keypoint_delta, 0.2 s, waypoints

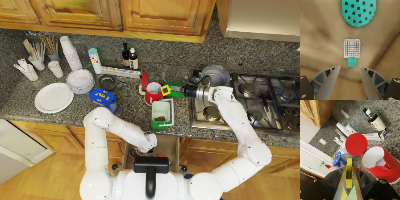R 136 860 660, -88 27 40, 46 72 52, 10. L -71 1269 353, -22 97 -6, 26 0 -97, 34. Camera 1113, 1 83 55, 100 -1 0

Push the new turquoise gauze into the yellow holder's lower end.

R500500500504507505495493495 L498499501501500498498500506
